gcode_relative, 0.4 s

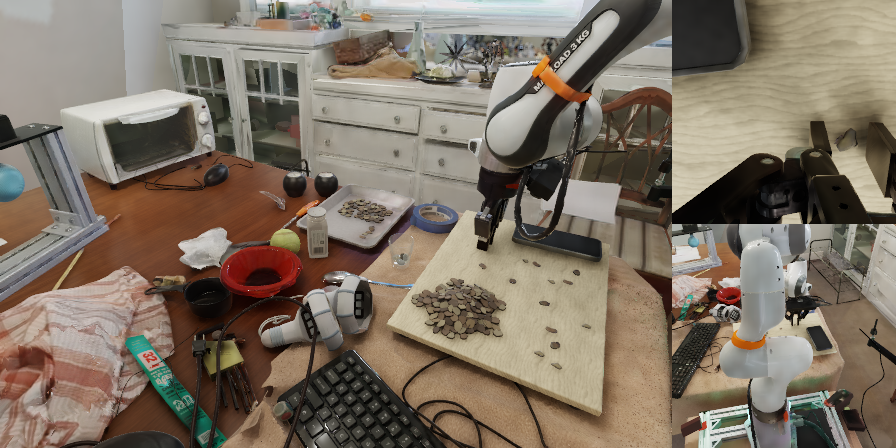R 482 -211 52, -1 0 -100, 9 100 0, 27. Camera 382 535 501, 46 -73 -51, -85 -53 0

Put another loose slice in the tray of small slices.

G91 G1 X0.8 Y-0.4 Z-0.6 A0.0 B0.0 C0.0 S0.0
